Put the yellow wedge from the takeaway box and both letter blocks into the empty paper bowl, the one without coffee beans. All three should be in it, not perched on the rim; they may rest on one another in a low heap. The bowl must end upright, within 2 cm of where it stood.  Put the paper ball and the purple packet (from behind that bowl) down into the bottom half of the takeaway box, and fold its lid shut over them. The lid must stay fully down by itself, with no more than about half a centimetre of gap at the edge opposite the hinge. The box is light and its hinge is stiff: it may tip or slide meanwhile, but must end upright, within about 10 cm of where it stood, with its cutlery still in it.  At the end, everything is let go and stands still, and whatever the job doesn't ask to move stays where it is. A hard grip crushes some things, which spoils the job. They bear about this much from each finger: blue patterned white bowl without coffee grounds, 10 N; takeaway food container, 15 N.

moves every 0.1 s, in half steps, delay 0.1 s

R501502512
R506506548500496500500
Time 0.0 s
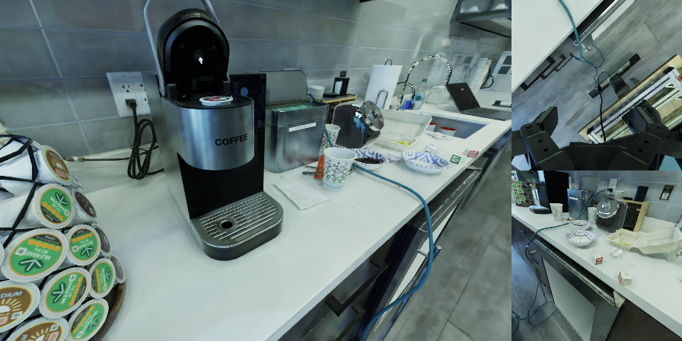C528 R629508328501600497599499488085

R516516603500490500500
R533530671500484502500
R557550735500478502500
R552546701500480502500
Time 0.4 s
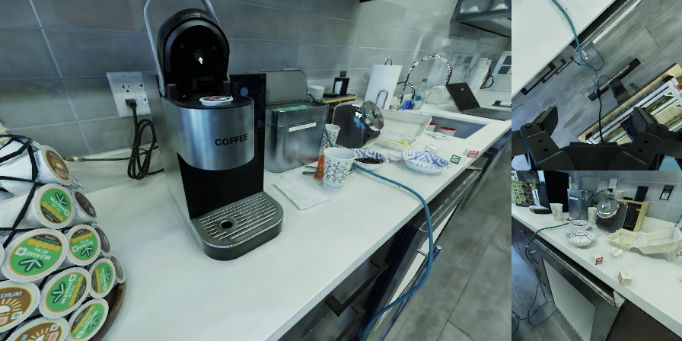C528 R630509339501600497600499492085

R580568738500478502500
R613596769502474501500
R596582719502478501500
R633612749502474501500
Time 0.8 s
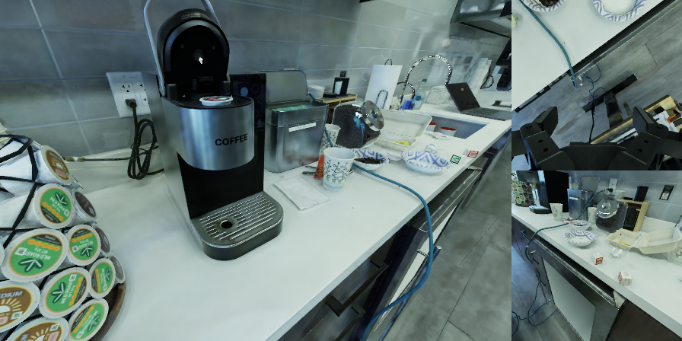C528 R639516367500600498600500501085

R605590682500482502500
R643620708500478502500
R613596655500484500500
R650630681500478500500
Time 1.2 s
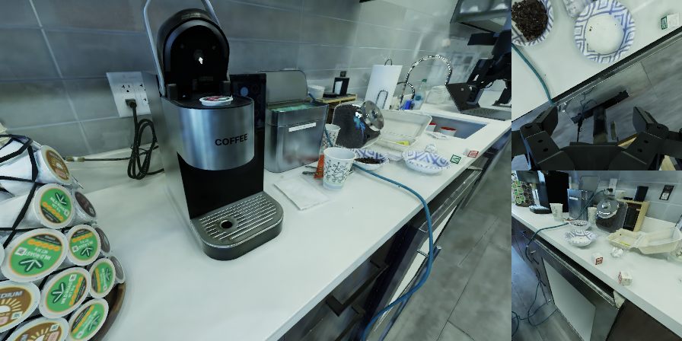C528 R655530396500600499599500512085

R618602635500484500500
R653634651502480500500
R679656653502478500500
R648630622502482500500
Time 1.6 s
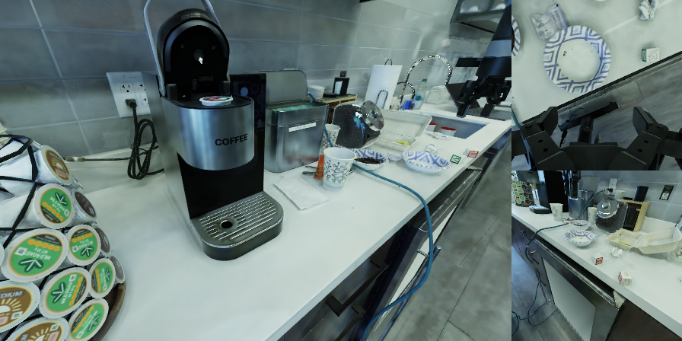C528 R671544414500600499598500519085

R658638613500482500500
R645628594500484500500
R621608573500486500500
R586578548500490500500
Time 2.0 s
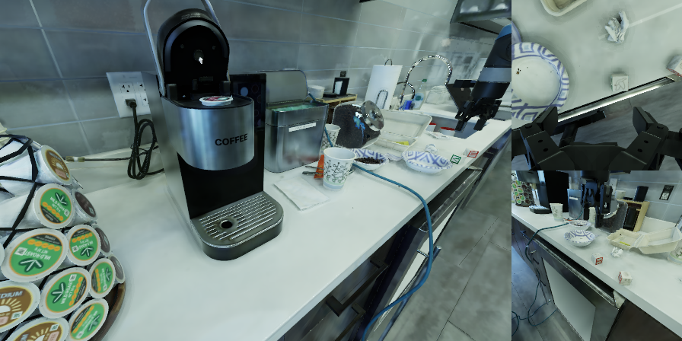C528 R689559427500600500596500527085

R554550528
R530528513
R516516506
R509510502
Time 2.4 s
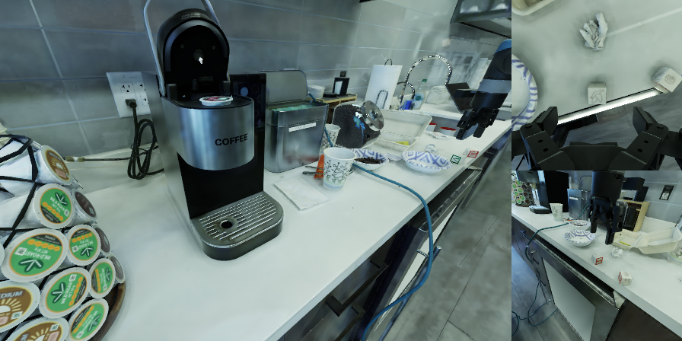C528 R695565431500600500596500529085

R504506501
hold
hold
hold
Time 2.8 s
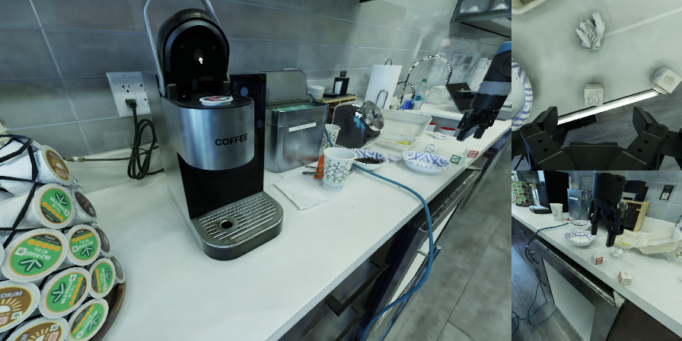C528 R696566431500600500596500530085

hold
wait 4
R498510499500500500465
R498520499500500500465
R497530497500502500465
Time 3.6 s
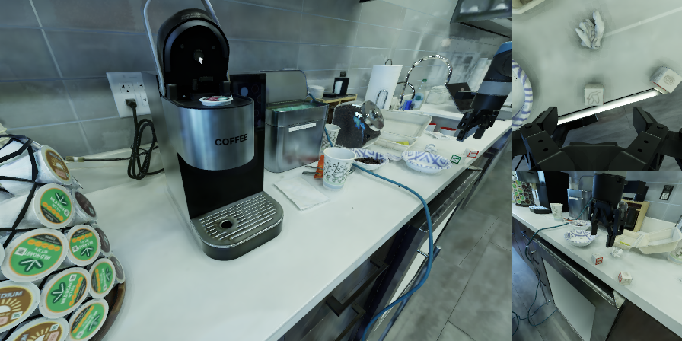C528 R696566431500600500596500529085

R497540497
R497548495500502500477
R497552495500500500491
R497552495
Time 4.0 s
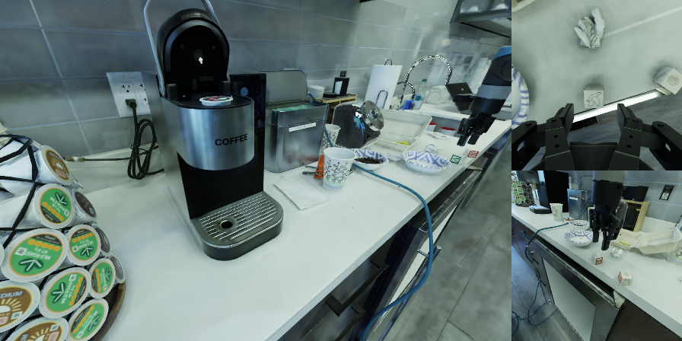C528 R696570431500600500596500528050

R497554495
R497554495
R497554497
R497554497
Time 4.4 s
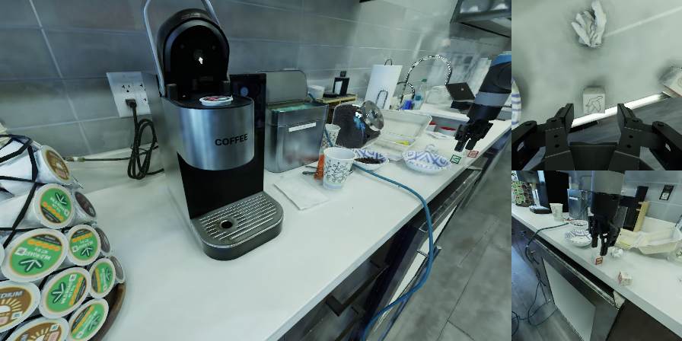C528 R696575430500600500596500528050

R497552497
R497546497
R497542497
R498532499
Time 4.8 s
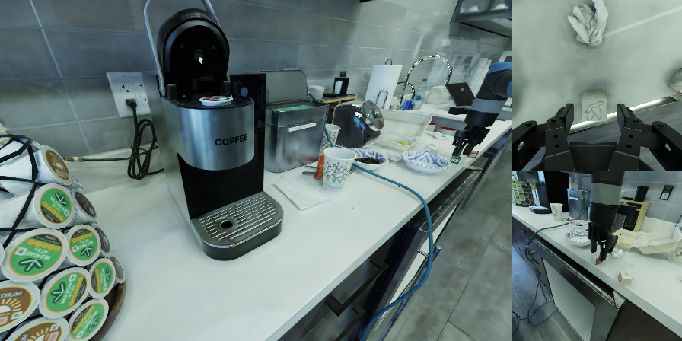C528 R696581430500600500596499528050

R498524499
R498518499498500500460
R498514499498500500460
R497512497498500500460
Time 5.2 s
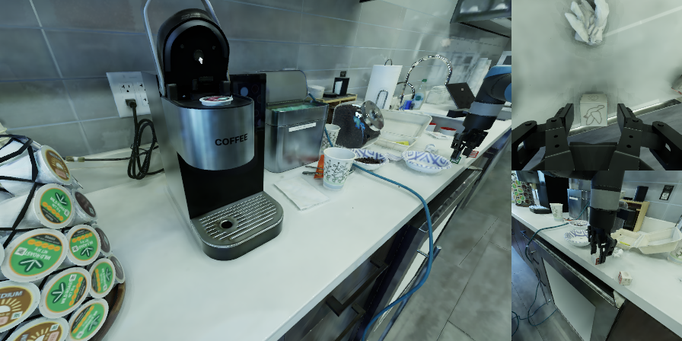C528 R696583430500600500596500528050

R498510499
R498506499500500500461
R498502499500500500472
R498492499500500500471
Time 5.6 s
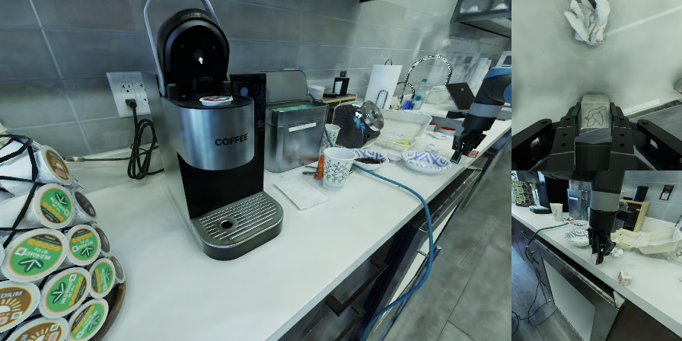C528 R695583430500600500596500528029

R499482496500500500471
R499472496
R500462498
R500454500
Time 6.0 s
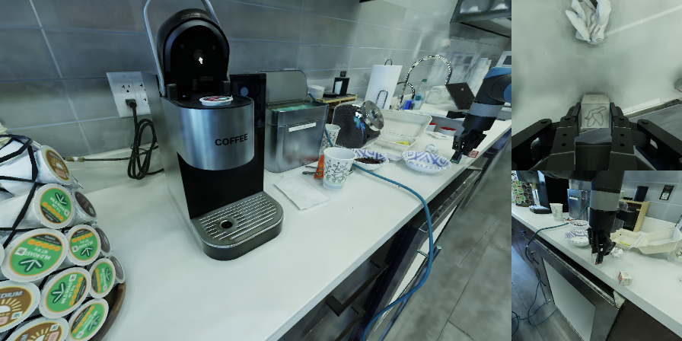C528 R695583430500600500596500528028

R500448502
R500444502
R500444502
R500442502
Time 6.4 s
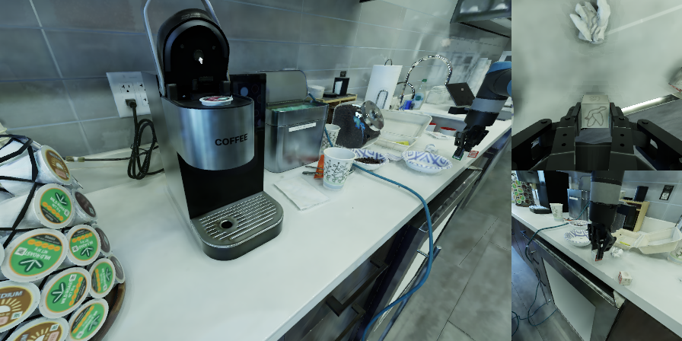C528 R695578430500600499596500528028

R501442504
R501452504
R501462504
R501472504
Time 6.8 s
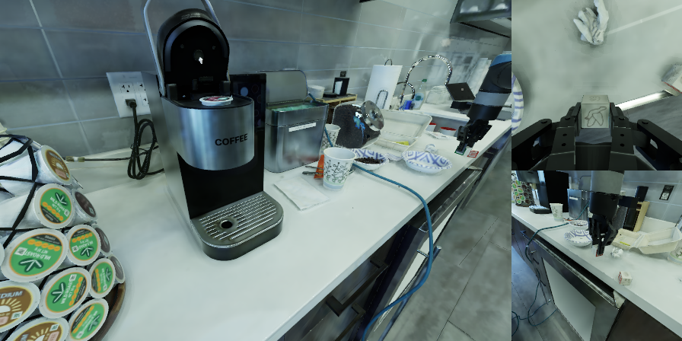C528 R695573430500600499596500528028

R500478502
R500484502
R500490502
R500496502
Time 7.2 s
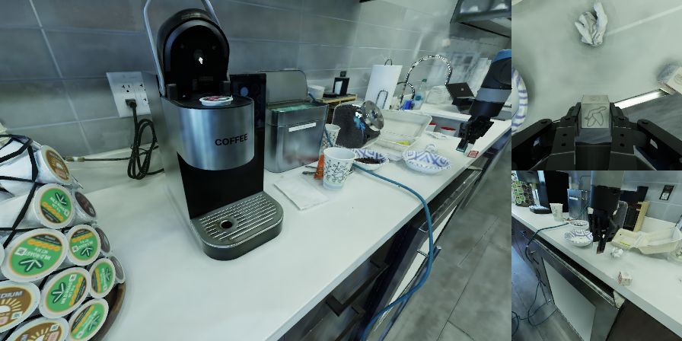C528 R695571430500600500596500528028

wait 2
R500504500
R500504500
R500504500
R500504498
R500504498
R500504498
R500504498
R437504497
R302504484498494500490
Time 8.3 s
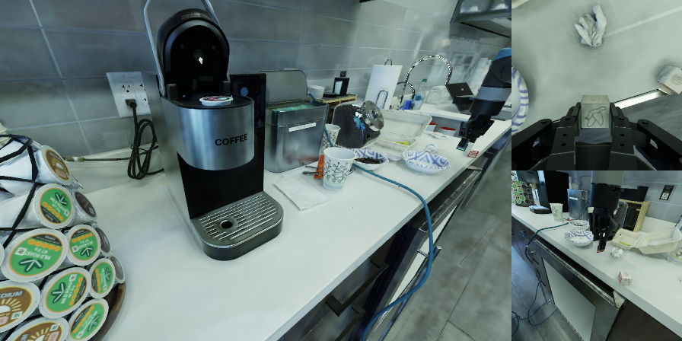C528 R695570430500600500596499528028

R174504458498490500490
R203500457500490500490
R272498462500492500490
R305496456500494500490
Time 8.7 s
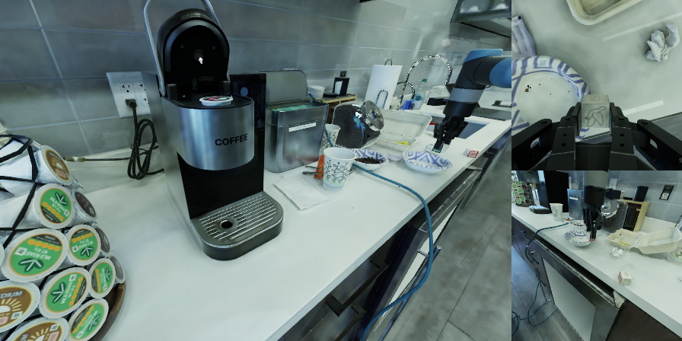C528 R667571428500600500595500531028

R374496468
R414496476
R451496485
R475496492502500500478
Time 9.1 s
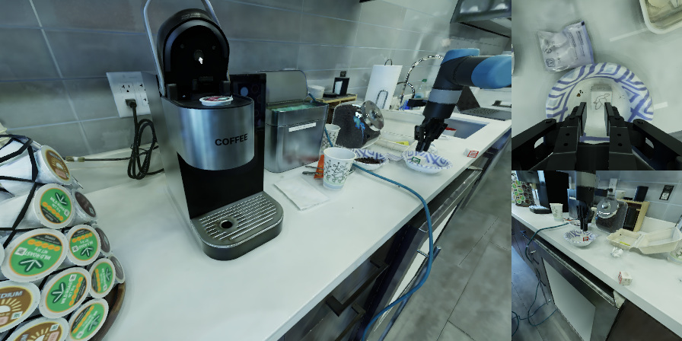C528 R648571423500600499594500533016

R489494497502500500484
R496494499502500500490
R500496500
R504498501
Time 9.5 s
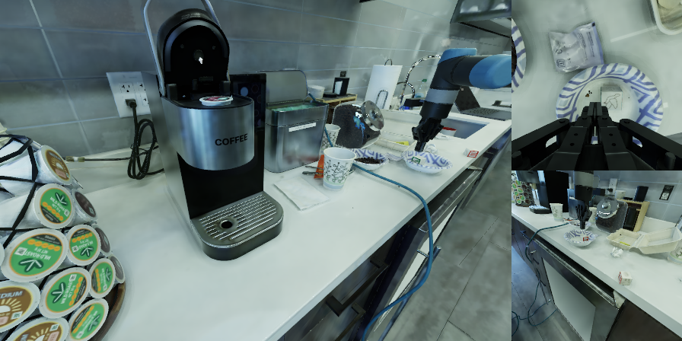C528 R646571423500600500594500533001

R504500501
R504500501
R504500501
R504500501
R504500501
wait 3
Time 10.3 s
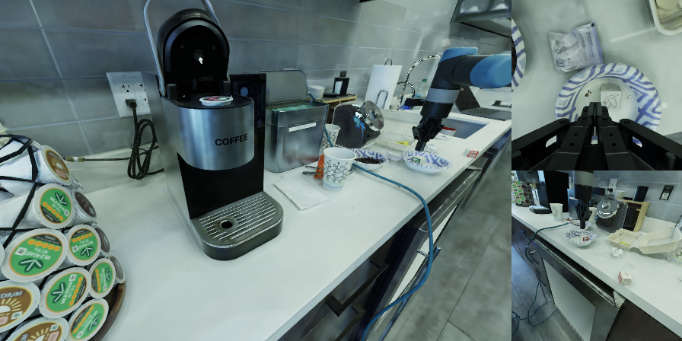C528 R647571423501600500594500533001

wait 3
R505502503500498502540
R512504505500494502540
R516504508500492500540
R521506511500490500540
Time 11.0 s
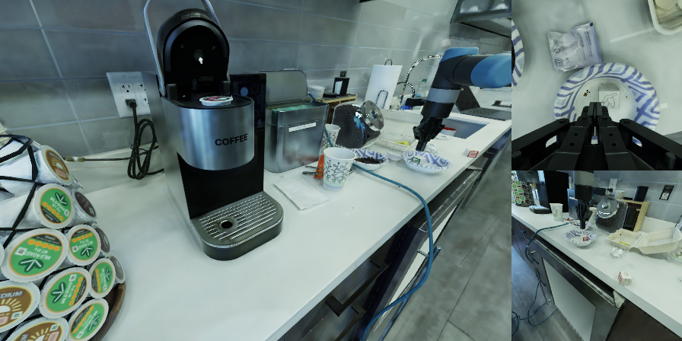C528 R648571423500600500594500534006

R522510513500488500535
R524514513500486500519
R519522510500490500505
R516530508500492500505
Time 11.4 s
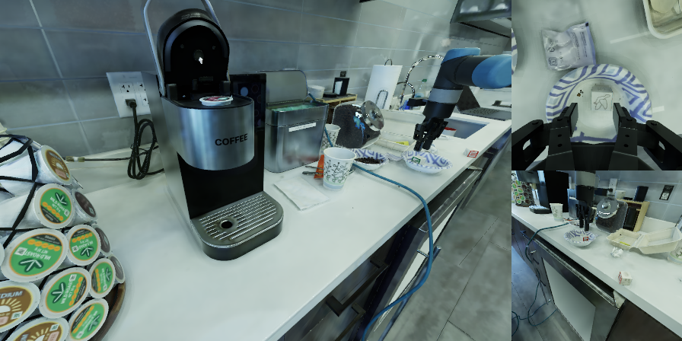C528 R651571424500600500592500539045

R510538506
R507544502
R502538500
R501538498
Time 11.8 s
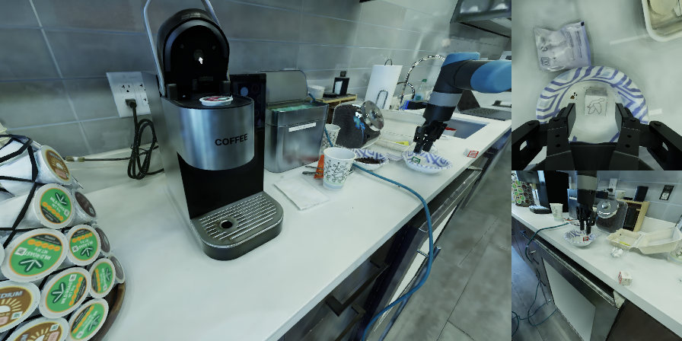C528 R652574425500600501591499541046

R500538498
R500532498
R500532498
R500530498
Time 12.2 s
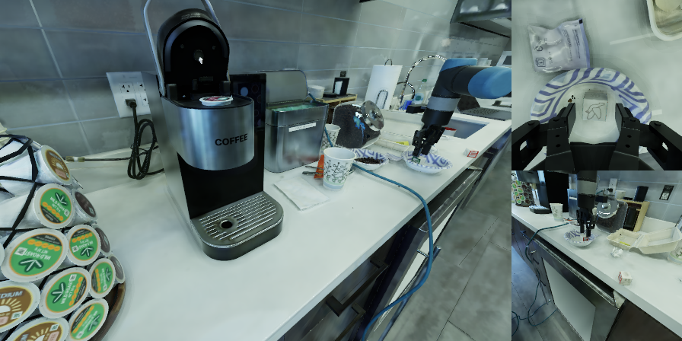C528 R652578425500600501591499541046

R500526498
R499522496
R499518496498500500460
R499514496498500500460
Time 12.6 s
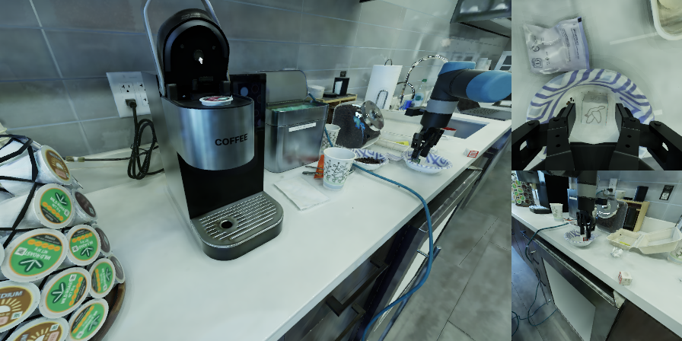C528 R652580425500600501591499541046

R499512496498500500460
R499510496
R500510498498500500465
R500508498498500500472
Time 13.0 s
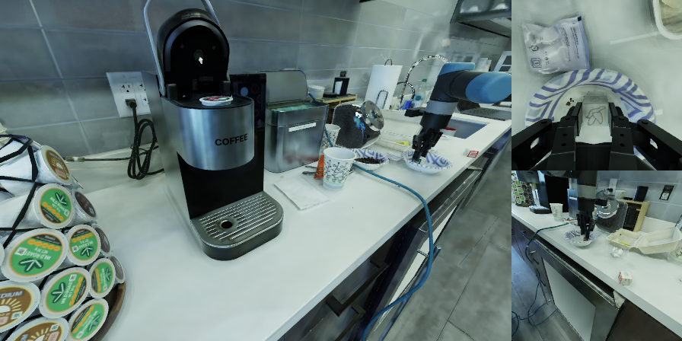C528 R652580425500600501591500541028

R500498498498500500472
R500490498498500500472
R500480498
R500472498
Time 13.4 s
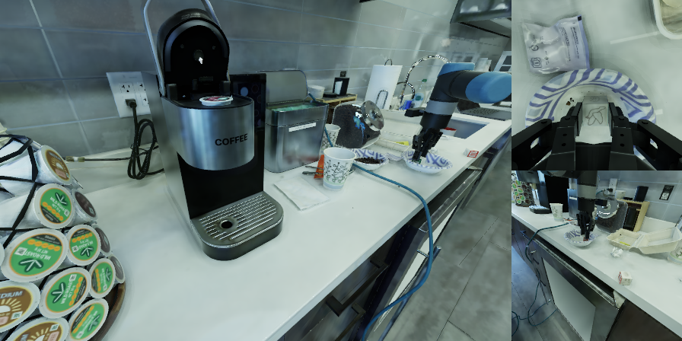C528 R652580425500600500591500541028

R500464498
R500458500
R500464502
R500472502
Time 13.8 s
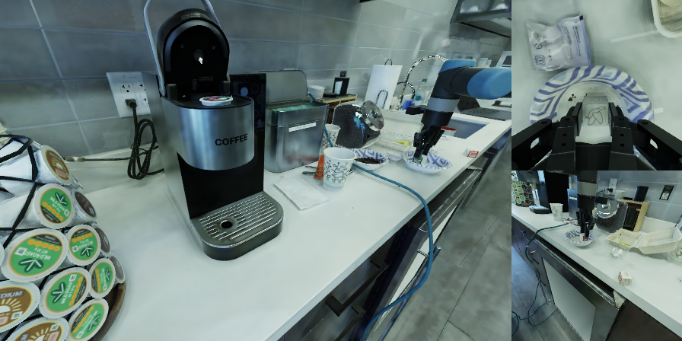C528 R652577425500600499591500541028

R499480502
R499484502
R499486502
R499488502
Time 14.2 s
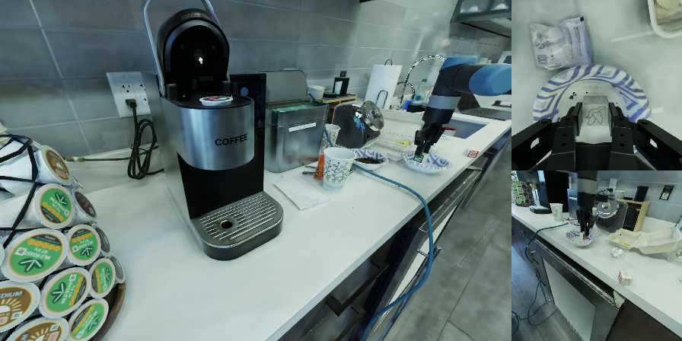C528 R652576425500600499591500541028

R499488502
R499492502
R500496502
hold
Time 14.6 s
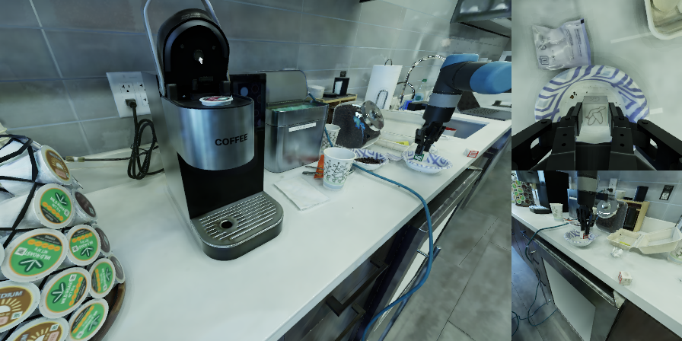C528 R652575425500600500591500541028

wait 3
R490504494
R481506488
R471510483
R464514478
R468522481
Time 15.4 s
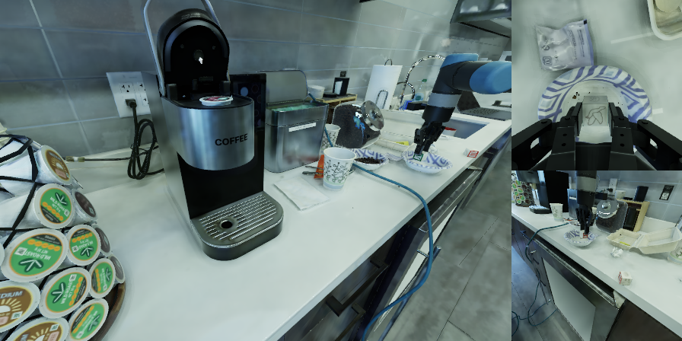C528 R650575424500600500591500541028

R475528484
R483526488
R488528493
R492528494
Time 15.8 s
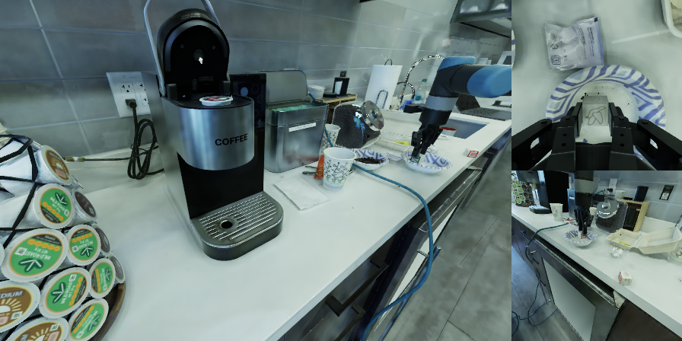C528 R648577423500600500591500541028

R495526495
R495522495
R495518495
R495516495
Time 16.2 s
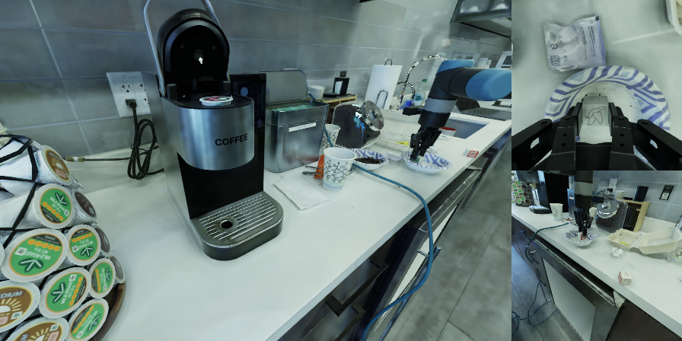C528 R647578423500600501591500541028

R495514495498500500514
R495512495498500500509
R497510497498500500509
R498506499500500500509
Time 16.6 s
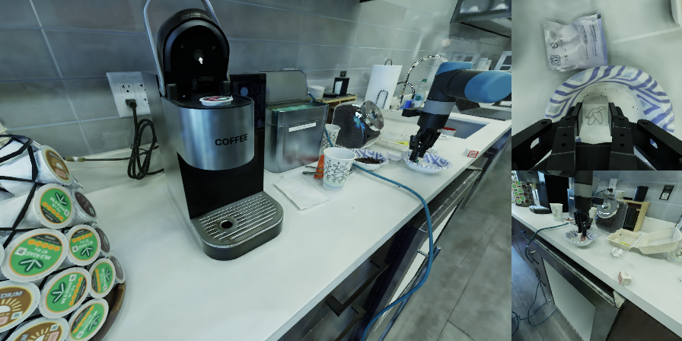C528 R647580422500600500591500541029

R500492500500500500508
R500476500
R500464500
R500454502
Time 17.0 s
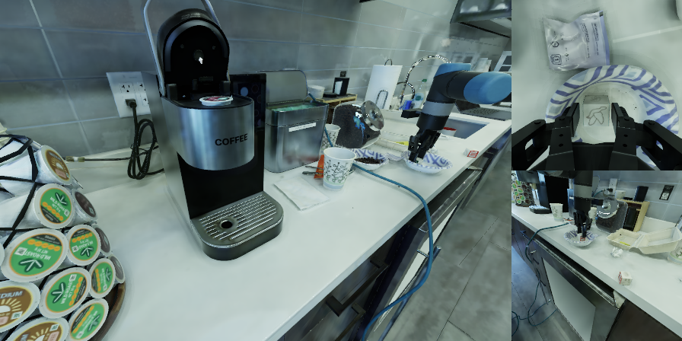C528 R647580422500600499591500541037

R501446504502500500513
R503442503502500500513
R503450503502500500513
R503460503502500500513
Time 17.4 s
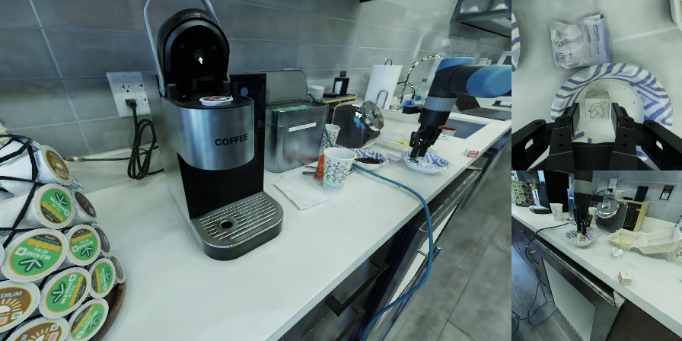C528 R647576421500600499591501541046

R503470503
R503476503
R503480505
R503484505
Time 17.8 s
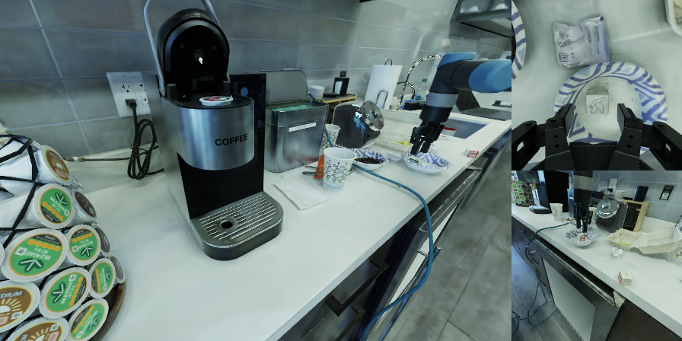C528 R646573421500600499591501541050

R503488503
R502494501
hold
hold
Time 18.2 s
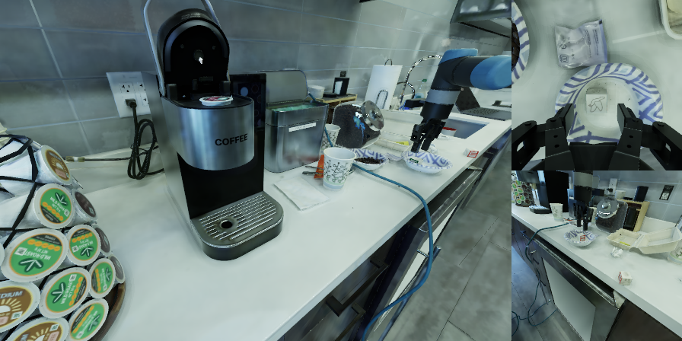C528 R647571422500600500591500541050

R502504500
R500504500
R500504500
R500504500
R500504500
R500504500
R500504500
R500504500
R539504523500512500500
R639502577500540500500
R778500630500576500500
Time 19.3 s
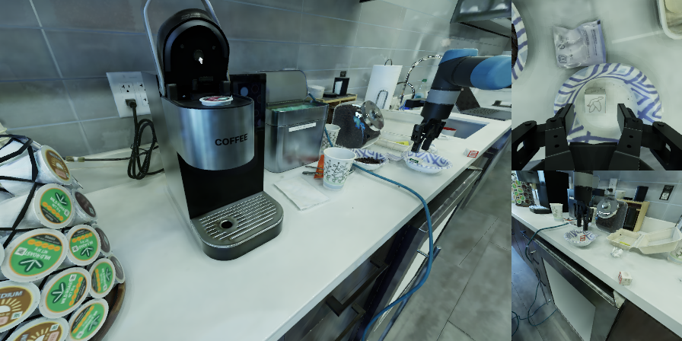C528 R649572423500600500592500538050

R759498621500572500500
R711498592500556500500
R780500591500572500500
R718502563500554500500
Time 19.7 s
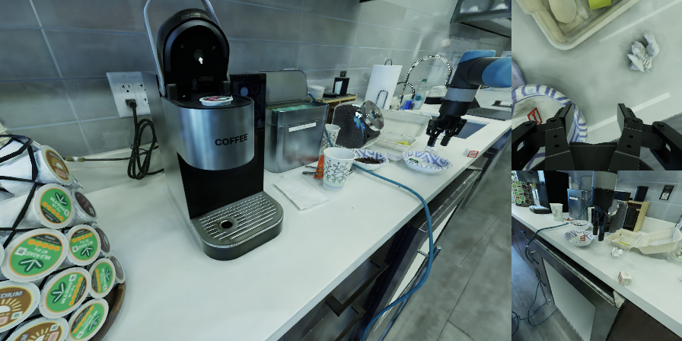C528 R679572437500600500599500511050

R792504563500572500500
R728504544500556500500
R716504532500552500500
R651502518500536500500
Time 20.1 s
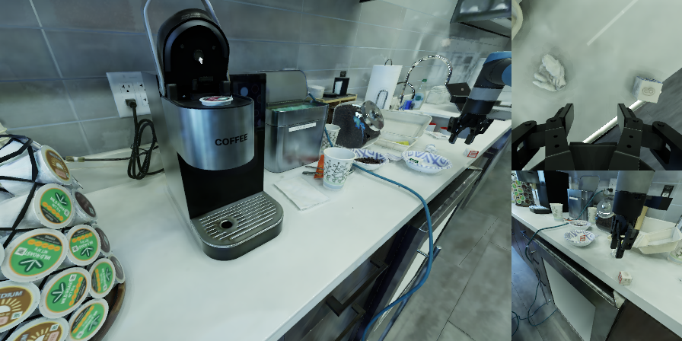C528 R706572444500600500599500488050

R598502511500522500500
R555500505500512500500
R527500501500506500500
R513498501
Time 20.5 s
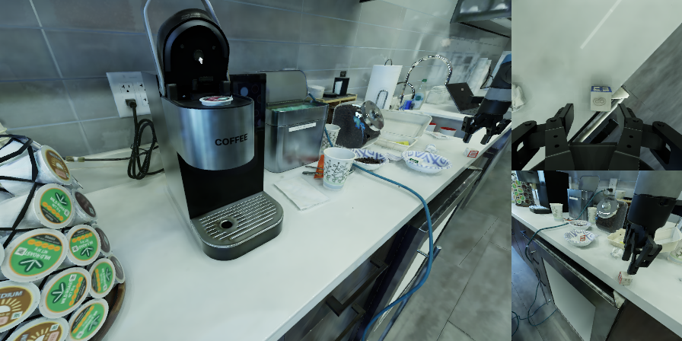C528 R721573446500600500597500476050

R504498501
hold
hold
hold
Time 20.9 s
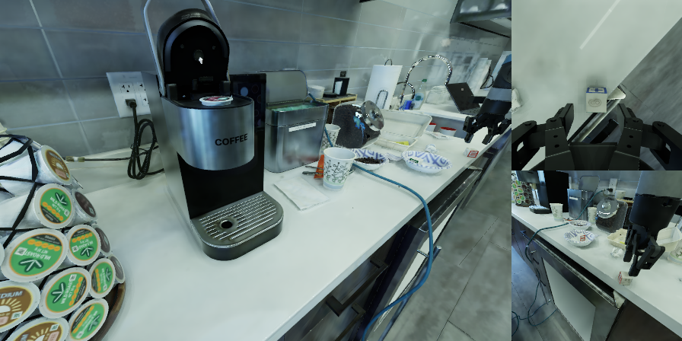C528 R722573446500600500597500475050

hold
R498502500500484500500
R498504500500466500500
R500506500500452500500
R500506500500440500500
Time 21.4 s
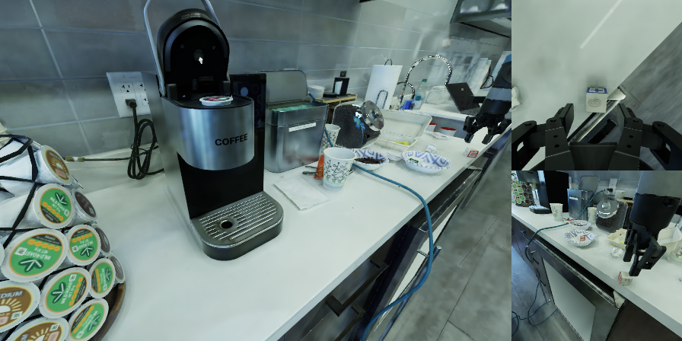C528 R722573446500600500598500480050

R500508500500434500500
R500508500500432500500
R500508500500432500500
R500510498500432500500
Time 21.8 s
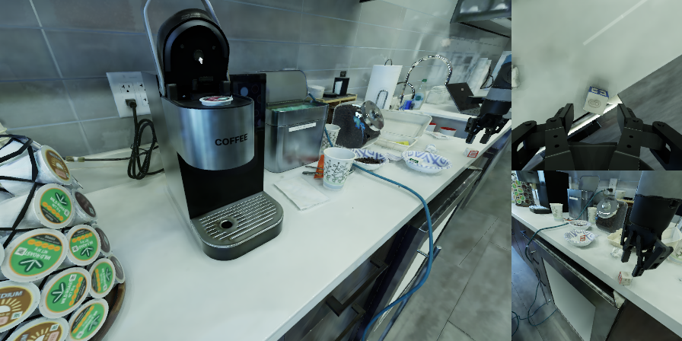C528 R722573446500600500600500509050

R500510498500432500500
R500510498500430500500
R500510498500430500500
R500510498500430500500
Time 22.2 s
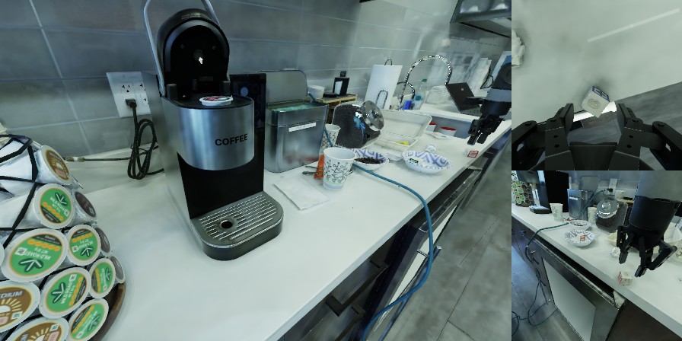C528 R722574446500600500594500534050

R500510498500430500500
R500512498498430500500
R500512498498430500500
R500512498498432500500
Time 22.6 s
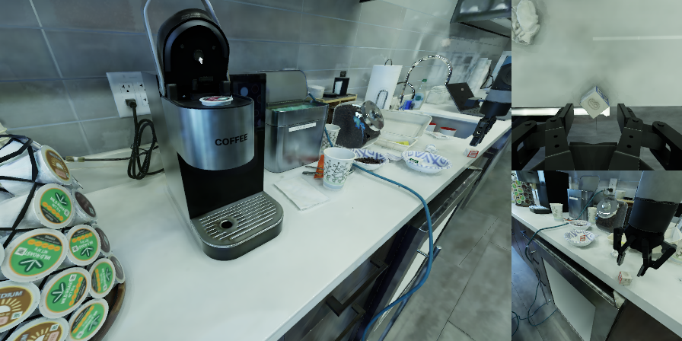C528 R722574446500600500580500559050

R500510500500432500500
R500508500500432500500
R500508500500430500500
R500508500500430500500
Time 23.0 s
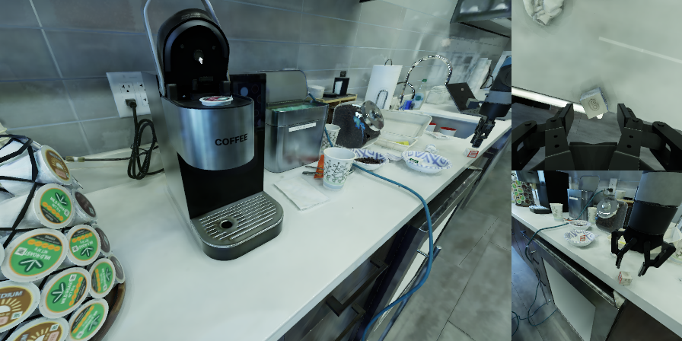C528 R722575446500600500558500582050

R500512498500434500500
R501516498500438500500
R501526498500456500500
R501534498500470500500
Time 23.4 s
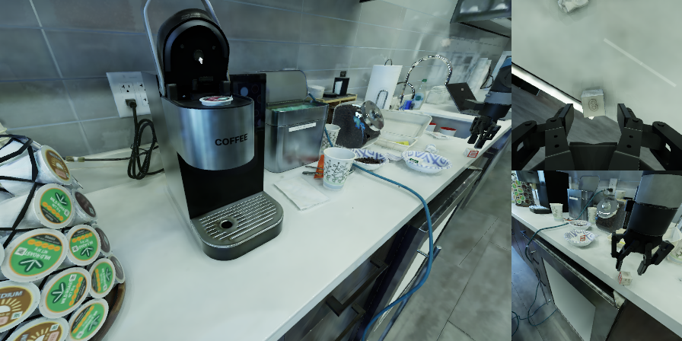C528 R722576446500600500537500593050

R500536498500484500500
R500536498500492500500
R500528498
R500520498
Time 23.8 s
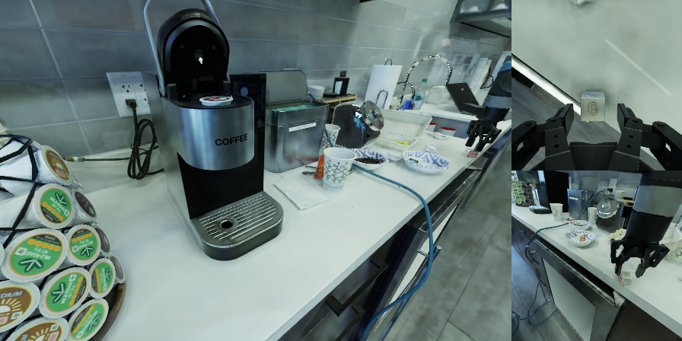C528 R722580446500600500527500596050

R500514498500498500460
R500510498500500500460
R500508498498500500460
R500504498
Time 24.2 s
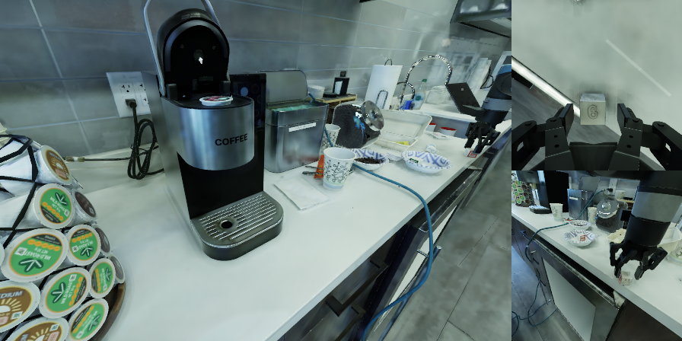C528 R722581446500600500527500596044

R500502498500500500461
R500500500500500500473
R500490500500500500472
R500480500500500500472
